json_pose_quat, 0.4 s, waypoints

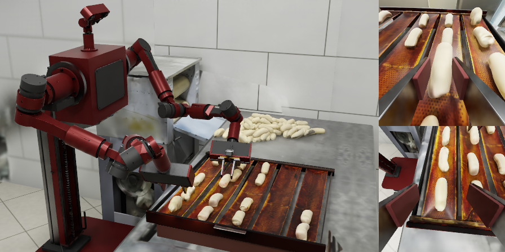R 529 -382 157, -4 63 -78, 100 7 1, 69. L 632 -96 90, 11 -86 -50, -99 -13 0, 30. Camera 1028 -1617 860, -32 88 -34, 94 34 0
{"right": {"position": [0.529, -0.382, 0.157], "rotation": [0.242, -0.641, -0.691, -0.230], "gripper": 0.069}, "left": {"position": [0.632, -0.096, 0.090], "rotation": [0.332, 0.650, -0.571, 0.376], "gripper": 0.030}}

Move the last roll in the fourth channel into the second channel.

{"right": {"position": [0.529, -0.383, 0.154], "rotation": [0.243, -0.644, -0.689, -0.229], "gripper": 0.070}, "left": {"position": [0.634, -0.096, 0.066], "rotation": [0.333, 0.649, -0.569, 0.380], "gripper": 0.028}}
